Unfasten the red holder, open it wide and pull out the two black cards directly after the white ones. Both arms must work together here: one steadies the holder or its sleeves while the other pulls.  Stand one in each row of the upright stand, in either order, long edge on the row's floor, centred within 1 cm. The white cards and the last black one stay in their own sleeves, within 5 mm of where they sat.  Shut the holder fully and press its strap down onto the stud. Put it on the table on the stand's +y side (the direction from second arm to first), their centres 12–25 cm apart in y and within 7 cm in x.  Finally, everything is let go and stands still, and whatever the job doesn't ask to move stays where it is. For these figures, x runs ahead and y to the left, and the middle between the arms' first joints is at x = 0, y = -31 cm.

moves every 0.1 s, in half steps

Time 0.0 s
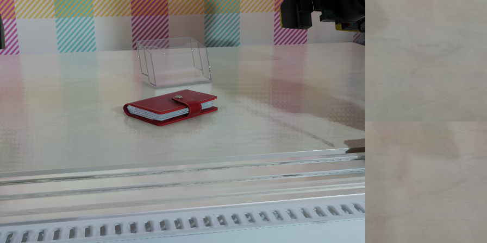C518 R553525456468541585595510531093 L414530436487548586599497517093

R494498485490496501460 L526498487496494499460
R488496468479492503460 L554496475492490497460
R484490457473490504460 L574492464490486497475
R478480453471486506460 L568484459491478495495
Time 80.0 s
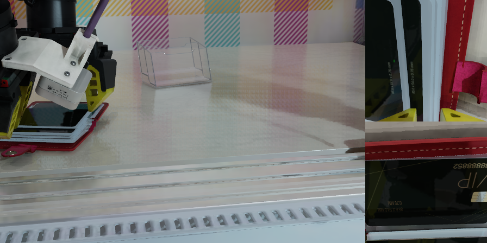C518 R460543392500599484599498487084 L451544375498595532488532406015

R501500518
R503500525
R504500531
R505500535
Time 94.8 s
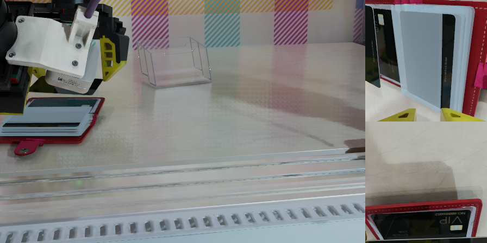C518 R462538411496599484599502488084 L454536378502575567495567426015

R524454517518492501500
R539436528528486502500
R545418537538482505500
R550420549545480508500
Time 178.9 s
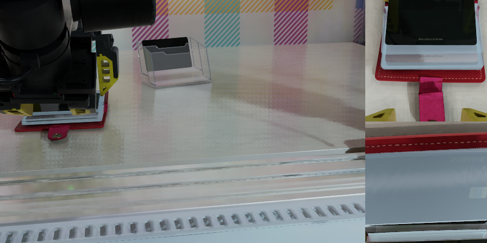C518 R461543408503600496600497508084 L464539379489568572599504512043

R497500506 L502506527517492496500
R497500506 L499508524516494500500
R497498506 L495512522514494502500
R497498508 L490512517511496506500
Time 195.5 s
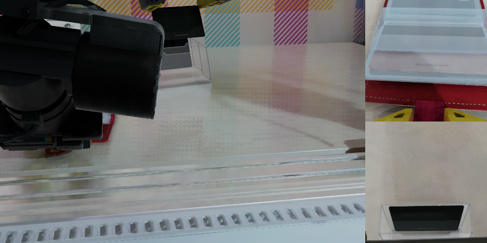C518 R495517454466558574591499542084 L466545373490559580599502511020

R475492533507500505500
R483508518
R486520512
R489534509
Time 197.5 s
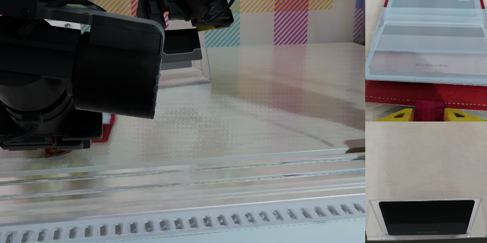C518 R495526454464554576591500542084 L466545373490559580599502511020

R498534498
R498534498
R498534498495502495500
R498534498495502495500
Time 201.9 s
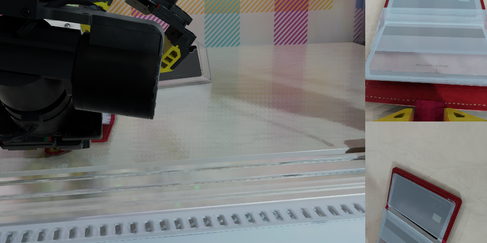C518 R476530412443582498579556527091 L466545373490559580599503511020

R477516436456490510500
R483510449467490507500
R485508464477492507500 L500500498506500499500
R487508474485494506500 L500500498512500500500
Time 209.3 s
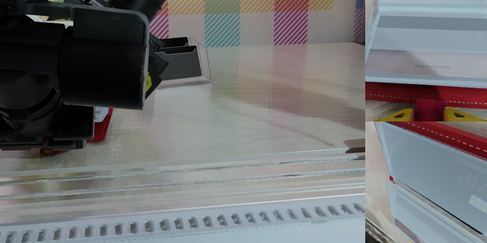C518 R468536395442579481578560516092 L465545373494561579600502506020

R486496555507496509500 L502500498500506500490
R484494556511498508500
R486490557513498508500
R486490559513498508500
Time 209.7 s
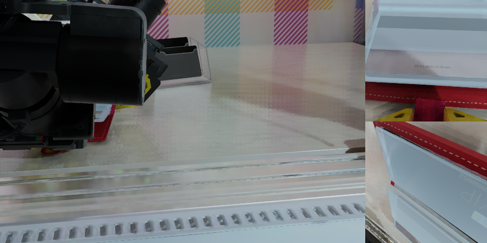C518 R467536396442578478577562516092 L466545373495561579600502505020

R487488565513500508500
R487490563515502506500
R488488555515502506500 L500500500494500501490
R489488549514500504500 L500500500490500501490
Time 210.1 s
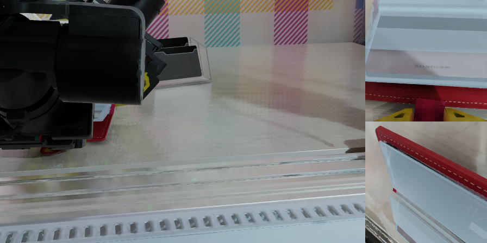C518 R467536399441578478577562515092 L466545373495561579600501505020

R489488549514500504500 L502500498484500500490
R487486549515500506500 L502502498482502501490
R488488545515500506500 L503506496479504503490
R486488542513502506500 L501508494477504505490
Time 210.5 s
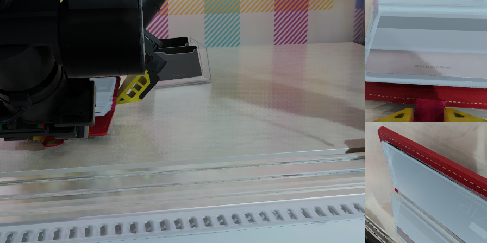C518 R467536400442578478577562516092 L466544374496565576600500506020

R486488540513502506500 L501510492481504505490
R486488540513502506500 L501510490485504506490
R486488540513502506500 L501510490487504504490
R486488542513502506500 L501508490489502505490
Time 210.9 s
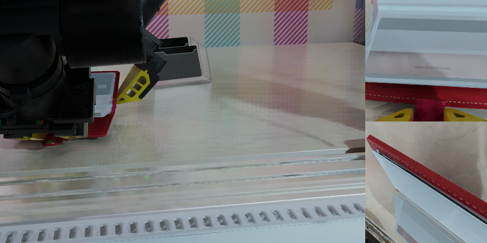C518 R467536400442578478577562516092 L466544374496568573600501505020

R487488538513502506500 L503508490490502503490
R489488535511502506500 L503508490492502503490
R495494523510502503500 L505504495494502501490
R498502512506500501500 L505500497
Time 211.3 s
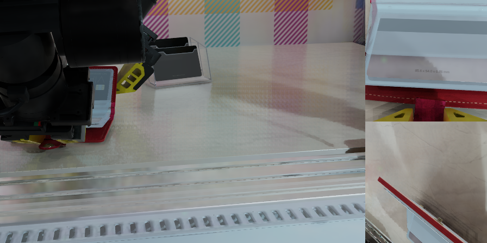C518 R465533404439577482575563519092 L465545373495570571600503504020

R502506502 L504500499
R502506498 L504500499
R502506498 L504500499
R503506496 L504500501
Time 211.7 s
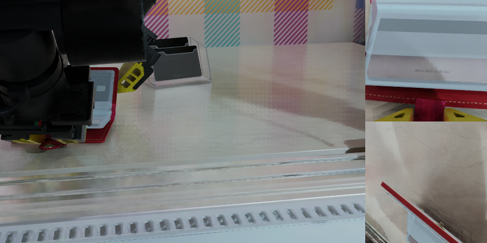C518 R465534405439578483575563520092 L465545373495571570600503504020

R503506496
R503504496
R503504496
R503504496
R503504496
R503504496
R503502496
R500494488
R499486482498502500500
R498480471498504500500
R497474463498508500500
R498468453498508500500 L502500500504500499490
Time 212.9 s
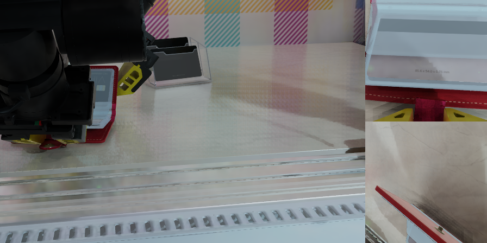C518 R464534403440579484576562519092 L465545373495571570600503504020

R502464446498510502500 L502500500508500499490
R501460448499510504500 L500500500510500499490
R502464454499512504500 L500500500512500500490
R503472466499510504500 L500500502510498499490
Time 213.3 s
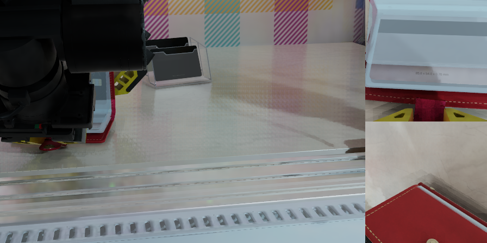C518 R463532395440579484577562517092 L465545373494569573600504504020

R506478475501510504500 L500500502510500499490
R507480481502510502500 L500500502510500499490
R507478479502510502500 L500500502510500499490
R507478481501508504500 L500500502508498499490
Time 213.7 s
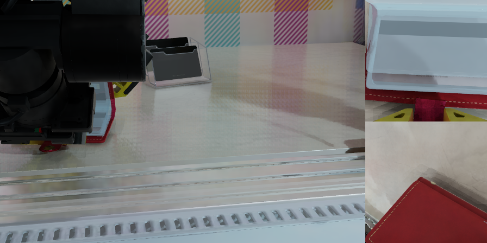C518 R463532393440579486577562515092 L465545373494566575600504504020

R507480479501506504500 L500500502506498499490
R507482477
R507482477
R506478483
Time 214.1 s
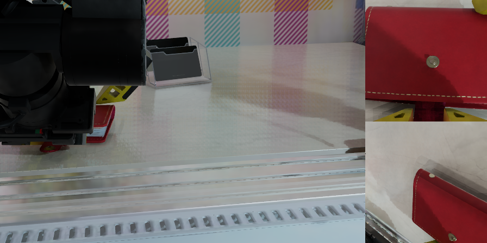C518 R463533390440579486577562515092 L465545373494565575600504505020

R507476491501504504500
R507476495501506504500
R508476497501504504500
R508478497
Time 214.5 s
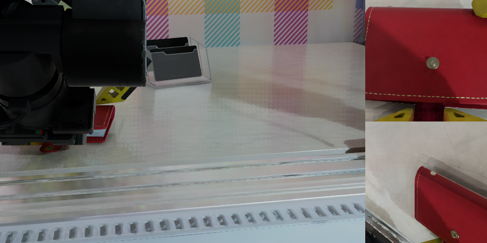C518 R463533389440578486577562515092 L465545373494565576600503505020

R509478495
R506480497
R502488498
hold
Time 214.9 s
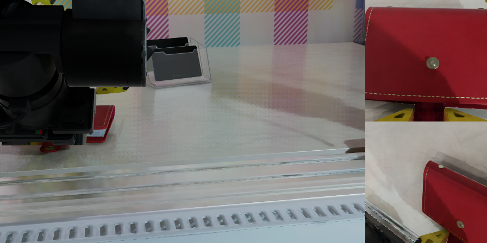C518 R464529389438577487576564514092 L465545373494565576600503505020

R502504498
R502504498
hold
hold
R506510501500496498494 L500500502498504500504
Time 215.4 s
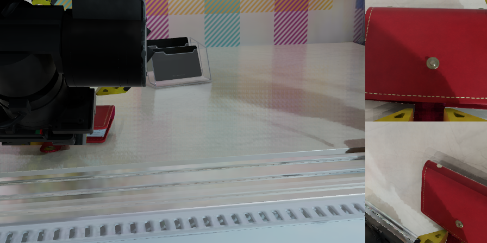C518 R464530389438577487576563514091 L465545373494565576600503505020

R514516500500494500494 L500500502492506499500
R520524501500490500488 L500500502488510498500
R522526503500486500488 L500500500484512498500
R518518504501484504488 L492502499490510503522
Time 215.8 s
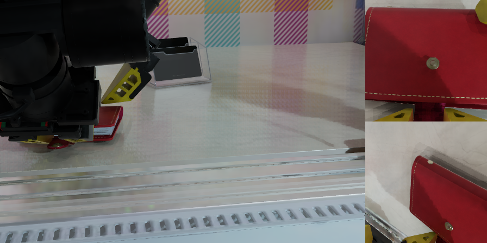C518 R467533388440579485577562516075 L468545373499570572600499502023

R515516508501482506488 L486504500495508507522
R520522505499480506488 L480506499499506510514
R518522503499480506488 L476504501501504510500
R518524501499480506488 L474492496505504511500
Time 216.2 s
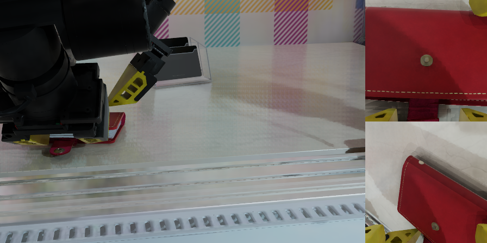C518 R470536389440578483575563520057 L469545372501571570600498500040

R520526499497480506488 L477480493509502509500
R513528496497474504488 L480466485508500503500
R505530493497470504488 L478458483506498499500
R499532490498470502488 L479458491496496485500
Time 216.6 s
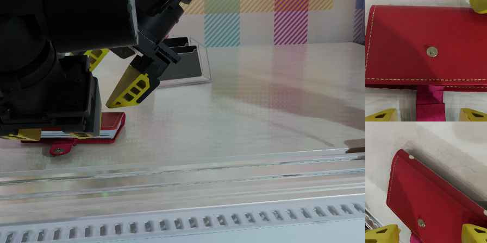C518 R472538389440577478572564527038 L468542370504571570600496498040

R499534490496472499488 L480464499485494476500
R497526495496478499488 L478476499476496470500
R498524498494482499488 L468496498469500473500
R500524498494484497488 L471506490465506477500
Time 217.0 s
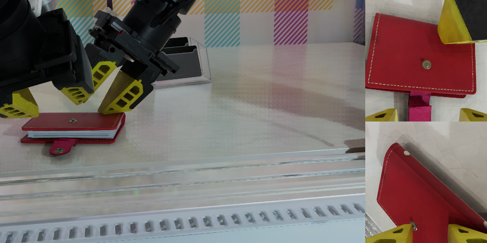C518 R472541388441577474569564534020 L467535371519575563596473504040

R503526496492486497488 L478508487463510475500
R501522496492490497490 L486510482463512473500
R503520496492492497492 L489514478461514472500
R502518498492492497495 L491520475460516470500
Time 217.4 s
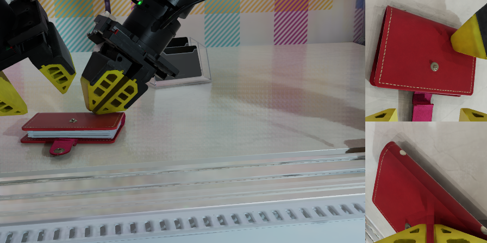C518 R472542388442577473568564535004 L464534372531579553590458511040

R502516498492492497500 L496520473460518468500
R502516498492494497500 L502520470461520464500
R502516500492494497500 L509516467461522460500
R502512498494496497500 L513512465462522456500
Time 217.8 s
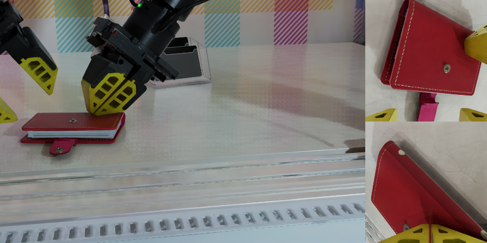C518 R471542388442576470567565535000 L460536373546580539579443523040

R502512498 L517506464462524452500
R504512499 L523506465473524462500
R504510499 L527510465484524473500
R504510499 L529506468492524483500
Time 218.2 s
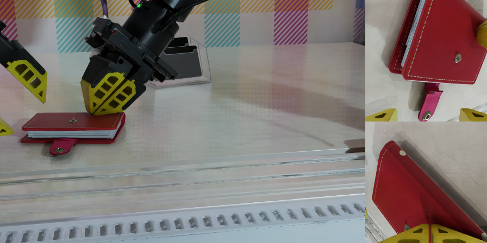C518 R471542388442575468566566535000 L459538371557577528571436530040

R504510499 L523498483498516488500
R504510499 L517494492501512490500
R504510499 L515494496501510492500
R504510499 L515494496503508492500
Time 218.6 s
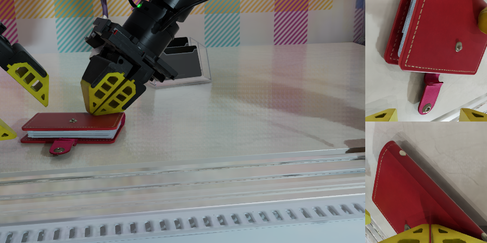C518 R471542388442575468566566535000 L460538369560576524571435528040

R504510501 L512494498503508494500
R506510501 L510494499503504494500
R506510501 L508496499
R504510501 L504500499
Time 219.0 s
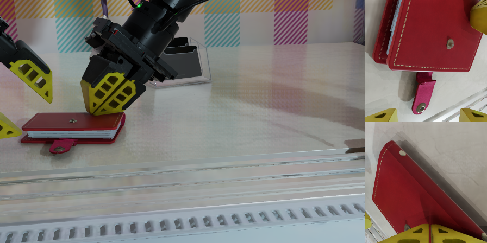C518 R471542388442575468566566535000 L462538369563574524570433525040

R504510501
R504510501
R506510501
R506510503
R506510503 L504506501500502500500
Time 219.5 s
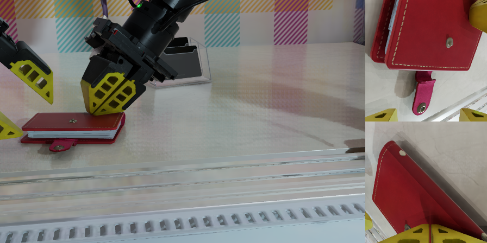C518 R471542388442575468566566535000 L462538369563574523569432525040

R504508501 L510510501500504500500
R504510501 L514514502500508500500
R504510501 L516516502500508500500
R506510503 L515512506
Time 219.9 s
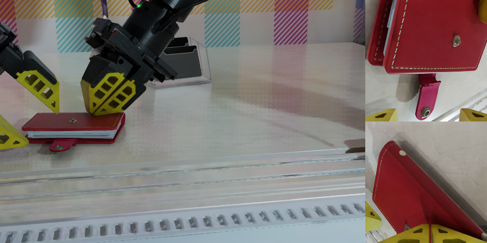C518 R471542388442575468566566535000 L464541369564575520571433523040

R506508501 L515508506
R506508501 L513504510
R504510501 L510506512
R506510501 L512506512500494502500
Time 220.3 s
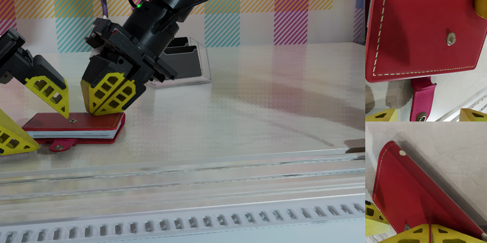C518 R471542388442575468566566535000 L466541368566573518571432519040

R506510503 L518504513500494502500
R506508503 L520502515500492502500
R506510501 L521498521502488502500
R504510501 L515486524504488503500
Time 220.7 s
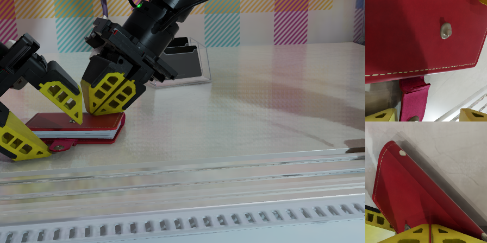C518 R471542388442575468566566535000 L470543367566574515571433519040

R504510501 L511472526504488503500
R504510501 L506464531504488501500
R506510501 L505458535504490503500
R506508503 L504460541504490501494
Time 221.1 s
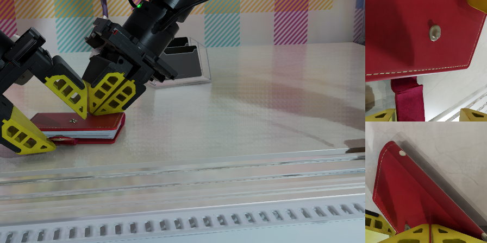C518 R471542388442575468566566535000 L470541368564575515572434521040

R506508503 L502464547504492501494
R504508501 L497474550506492499488
R504508501 L495478550508496499488
R504508501 L497484538508500499488
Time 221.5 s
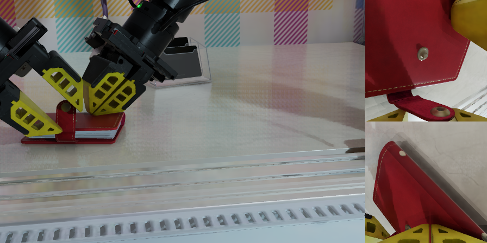C518 R471542388442575468566566535000 L470539372565574515570433524025

R506508501 L496488540508500501488
R506508501 L492492543512496504488
R506508501 L489494549511494506492
R506508501 L493490551516494504500
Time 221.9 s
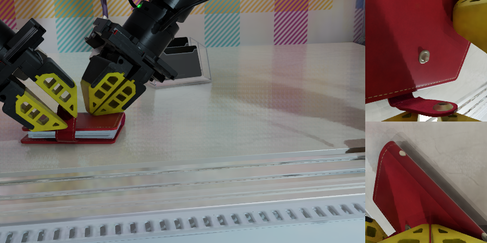C518 R471542388442575468566566535000 L470540372567573512570433525011

R506508501 L494488558517494506500
R506508501 L493488562519492507500
R506508501 L493488566519492507500
R506508501 L493488566521490507500
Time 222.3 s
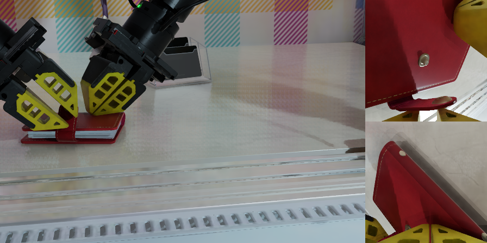C518 R471542388442575468566566535000 L470540373568573509569432526011

R506508501 L493488564523490507500
R506508503 L491490561525490510500
R506508501 L492490557525492510500
R506508501 L491492549521492509500
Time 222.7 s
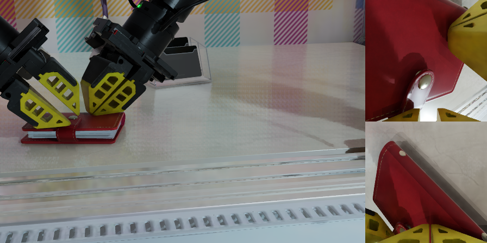C518 R471542388442575468566566535000 L470540376567573513570432524011

R506508501 L492490541515492508500
R506508501 L494492529511494506500
R506508501 L496494516506496503500
R506508501
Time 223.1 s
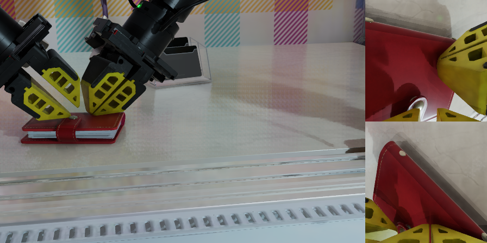C518 R471542388442575468566566535000 L469539381564574520571433522010

R506508501
R506508501 L503498496
R506508501 L503498496
R506508501 L503498496
R506508501 L503498496
R506508501 L503498496
R506508501 L503498496
R506508501 L501500494
R506508501 L501500494
R506508501 L501504494
R506508501 L501506496
R506508501 L501508496
R506508501 L501512496
R506508501 L501514496
R506508501 L499516496
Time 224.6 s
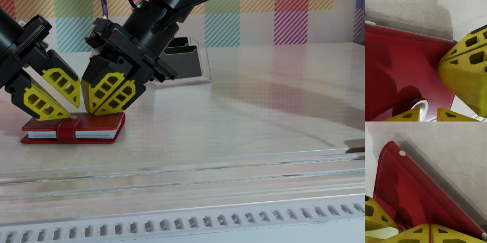C518 R471542388442575468566566535000 L469539381563575520571434522010

R506508501 L499516496
R506508501 L499516496
R506508501 L499516494
R506508501 L497516492
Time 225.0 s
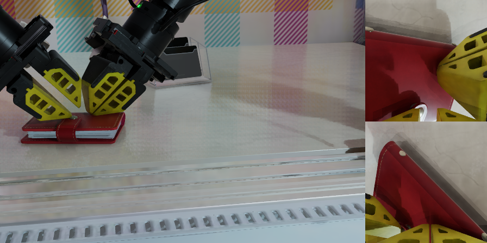C518 R471542388442575468566566535000 L469539382564574521571433522010

R506508501 L497516492
R504508501 L497518490
R504508501 L497518490
R506508501 L495516489
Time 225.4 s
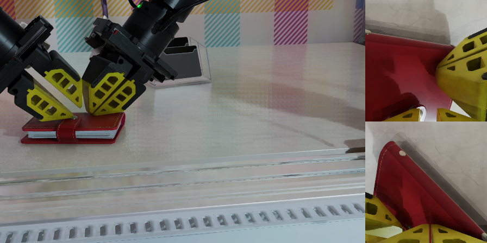C518 R471542388442575468566566535000 L469540382565573521570432521010

R506508501 L495516489
R504508501 L495514489495502503500
R504508501 L493514489495502505500
R506508501 L493516489495500505500
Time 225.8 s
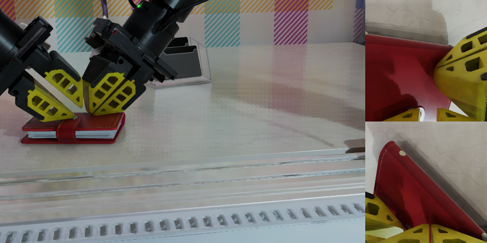C518 R471542388442575468566566535000 L470540382566572521569431520010

R506508501 L493514489493500505500
R504508501 L493514489493500505500
R504508501 L493514489493500505500
R504508501 L493514489495500505500
R506508501 L493514489495500505500
R506498501 L493506489495500505500
R506488501 L495496491495500505500
R518476501 L493488491495500505500
